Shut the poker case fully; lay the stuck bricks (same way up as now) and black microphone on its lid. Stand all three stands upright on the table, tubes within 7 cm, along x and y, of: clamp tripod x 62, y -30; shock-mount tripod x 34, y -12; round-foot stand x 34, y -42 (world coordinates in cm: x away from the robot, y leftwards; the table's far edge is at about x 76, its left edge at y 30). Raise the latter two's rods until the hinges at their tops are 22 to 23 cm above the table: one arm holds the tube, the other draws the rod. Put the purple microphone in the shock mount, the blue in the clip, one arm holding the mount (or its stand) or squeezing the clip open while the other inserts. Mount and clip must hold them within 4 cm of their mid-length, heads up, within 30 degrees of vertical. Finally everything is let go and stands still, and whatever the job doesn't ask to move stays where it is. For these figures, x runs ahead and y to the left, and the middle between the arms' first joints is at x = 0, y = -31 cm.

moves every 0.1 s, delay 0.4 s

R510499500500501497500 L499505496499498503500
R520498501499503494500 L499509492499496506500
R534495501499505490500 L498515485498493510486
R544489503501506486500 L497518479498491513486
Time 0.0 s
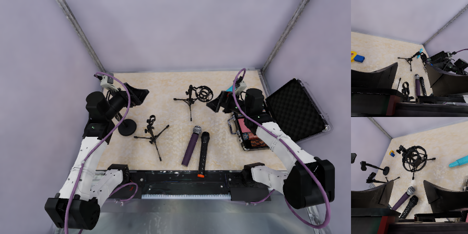C561 R544665363437534570574555539090 L459635361548510587574443465091

R548480504504505485500 L494520478498490515489
R548477503505504483495 L491522477496488516489
R548481501503504483495 L489525475495487517489
R548484500502504482500 L489526473494487518492
R533486499502502486500 L487521481495489514500
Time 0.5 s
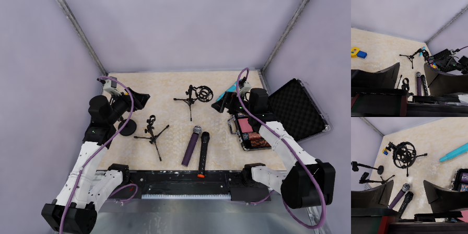C561 R555666363446543573581549531090 L461639355544515588580448469077

R534486499501502486500 L486517480495489513492
R537486500500502485500 L486516478494489512492
R548484502500505484500 L490513470494490512494
R538486503501504487500 L491507477496492509500
R537488500499503487494 L487501479498490507494
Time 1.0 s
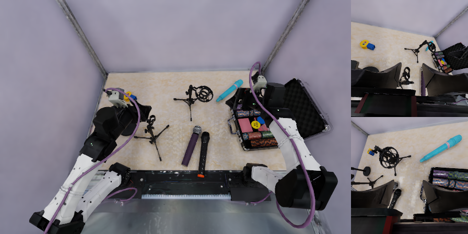C561 R570663364458551575590535526085 L461644345534525591589459478065

R538487499497502486494 L486496480498489506494
R547482500497503484495 L489494475498490505495
R537484501499502487500 L490491481499491503500
R536485497497502488500 L485494485500489503495
R536486495495501488500 L485498486500487504495
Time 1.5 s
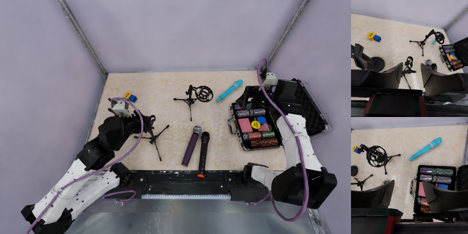C561 R586659364472558576596521519080 L462650334528536589594470482054

R546480497495503486500 L488500482500488505500
R536483498497502488500 L490498487500490503500
R535486496495501488494 L486502492501488504500
R536487495494501488494 L485506495502486505500
R546483497493502487500 L489508491503488505500
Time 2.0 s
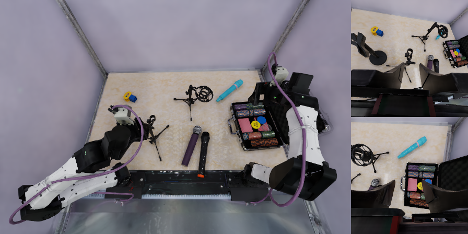C561 R599655365483564575598510514079 L464651325526540588595473484049

R537486497495502489500 L492504494503491504500
R537489497495501489500 L490509498504489504495
R537491497494500489500 L489512501506488504495
R547488499494501487500 L492519500507488505500
R538489500496501490500 L493517500506491506500
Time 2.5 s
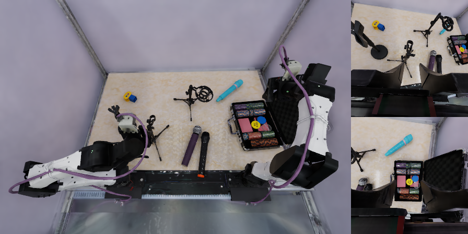C561 R613651365494570571599498510074 L465657320519544588597480489049

R537493499495501490500 L492525503507490507500
R538494500495500489500 L492527506509490506500
R547491502495501487500 L495536507510490508500
R538493501496501490500 L496524506510493507500
R536494501496500490500 L499521506510494505500
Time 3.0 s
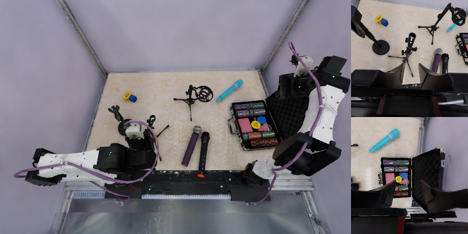C561 R626650365502575566599489509074 L465665318509545589599485498045

R533493500496500491500 L502517506511495502500
R535491501497500490500 L501517507511495502500
R534492501497501491500 L502517507510495503500
R527494499497500493500 L502512507509496502500
R519493499498500494500 L502503506509498500500
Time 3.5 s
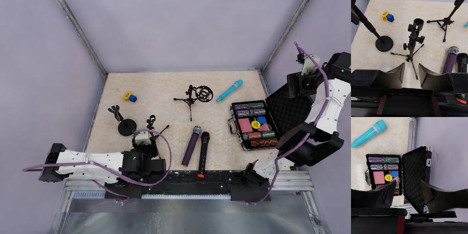C561 R639650367511578561597479509074 L465679318497542591600494506045

R517492499499500495500 L501500506509499500500
R515492498499500495500 L500500506509499502500
R516492499500500495500 L499501505508500503500
R516493499500501496500 L499501505508500504500
R516493499499501496500 L499500505508501503500
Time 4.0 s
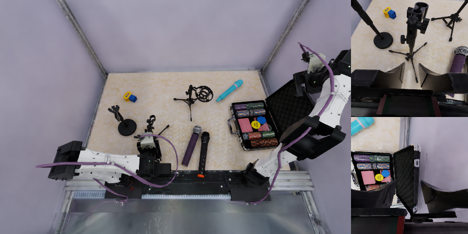C561 R648650368517579559596473509074 L466688319491539592599496512045

R517492501500501496500 L499500505508501504500
R514492500500500496500 L499499505507501504500
R510493498500500497500 L499496505507501503500
R508493497 L498493505507502503500
R507492498 L497492505507502503500
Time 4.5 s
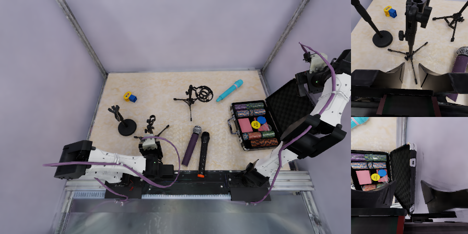C561 R651650369519579558595471509074 L467691319489538592599497514045

R507492498 L497491505507502504500
R506492498 L497491504507502504500
R505493499 L497492504506502504500
R503497499 L496494503504502504500
L496495502502501503500
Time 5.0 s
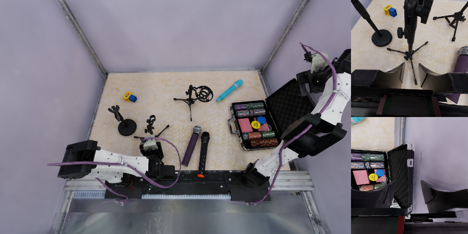C561 R652650369520580557595470510074 L467692319488537592599497514045

L497497501
L498498500
hold
hold
hold
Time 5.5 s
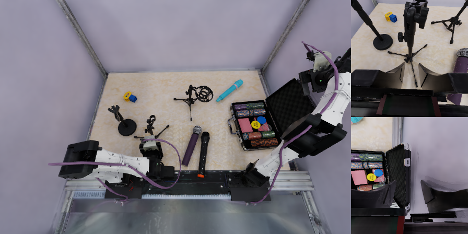C561 R654648369521579558594468509074 L467690320489531594599499512045

hold
hold
hold
hold
R501509500 L500504506501499499500
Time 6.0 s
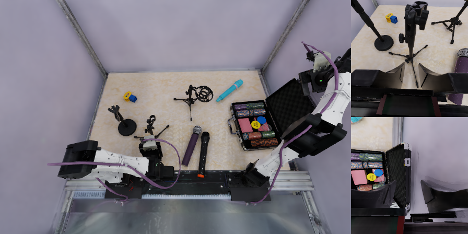C561 R654648369521579558594468509074 L466690320489531594599500512045

R501519500 L499507512502499500500
R502529500 L499509517504500499500
R502533500 L500508520506500499500
R503523501503500497500 L505503521507501498500
R504513503506500495500 L508500521508502498500
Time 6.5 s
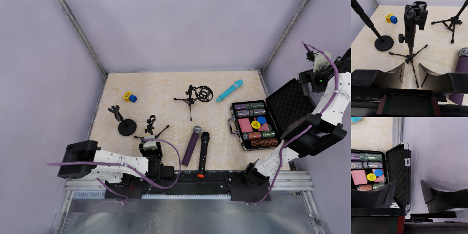C561 R654650369521579557594469509074 L466690321489531594599501512045

R503500503507500494500 L509497521508501498500
R503492503506500495500 L508495520508501498500
R492484502507499496495 L510493520508501498500
R482480501509498496495 L508493520508501497500
R468476499509498497488 L508491519507501497500
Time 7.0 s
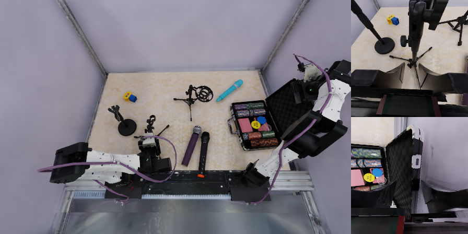C561 R654666368518583553596472510074 L463694327488527595599503512045

R455474498509498497491 L509490518507500495500
R457477502508498498494 L511489515506501494500
R451485501505499498493 L511492510504501494500
R451492500504500498494 L509495506502502495500
R456498499503501498495 L508497504501502496500
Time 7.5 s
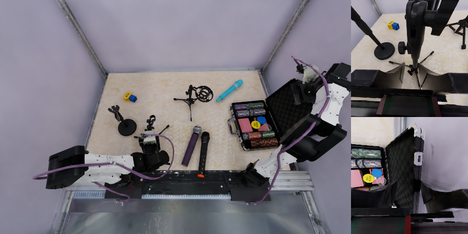C561 R649661366521578558594467510061 L462694333487520597599505512045

R452504498502500496500 L507500503501501496500
R452508498502501494500 L506501502500501496500
R459510497502502493500 L505502501500501496500
R459512496502503491495 L504501501500501497500
R464512496504504488495 L503501500500501497500
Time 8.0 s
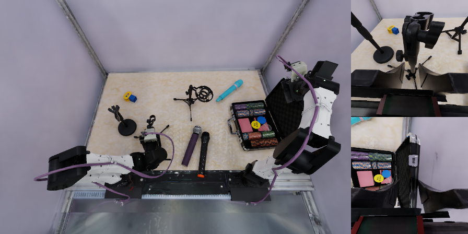C561 R635657366524575561592461511055 L463692335487518598599503512045

R471509497505505487500 L502501500
R470510498506505485500
R472509499508506483500
R481504499509506485500
R480507499509506483500
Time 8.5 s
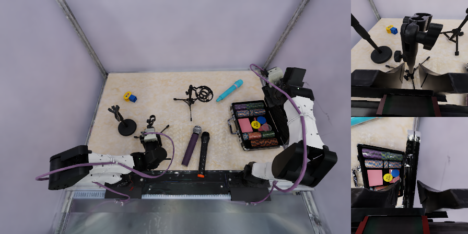C561 R617664365530574561586452517050 L465692335489518598599500512045

R481507499511507482500
R488503499511508484500
R484509499510506484500
R486509500511507482500
R483517499511507479500
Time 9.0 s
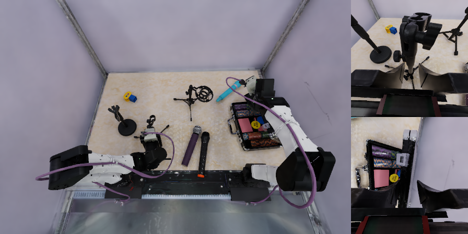C561 R605671364541567562576437518050 L465692335489518598599500511045

R479526499509506478500
R484527499510506478500
R488523499513507479500
R492517499514506482500
R494512499514505484500
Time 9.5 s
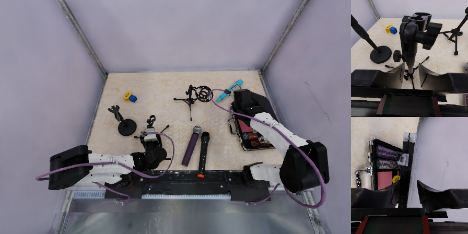C561 R595681363552556565560422519050 L465692335489518598599500511045

R494507499514504487500
R493505499513503489500
R486498498512503492500
R480492497511503495500
R480477496509503497500
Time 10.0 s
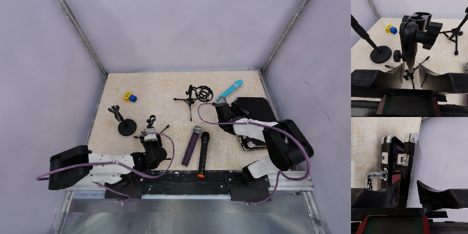C561 R590695362561542567543411516050 L465692335489518598599500511045

R483465497509504499500
R487453493509504501500
R489444487510502502500
R491446482508500503500
R500464470508495507500
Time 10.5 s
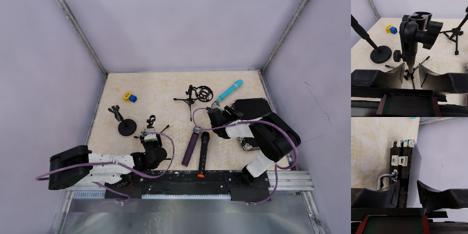C561 R583696362562536570537408514051 L465692335489518598599500511045

R508483461509491510500
R511497464506492508500
R511511464505489510500
R506516469505486512500
R505521472503487510500
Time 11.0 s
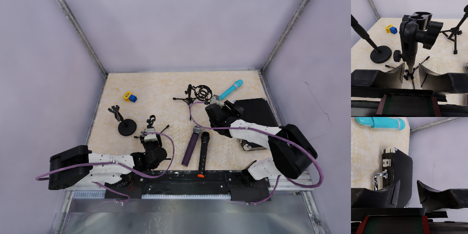C561 R581679355555532577545411504050 L465692335489518598599500511045

R498519469503488515506
R488518469502490519506
R479524466496493521507
R477529464491498522500
R473527470486504521500
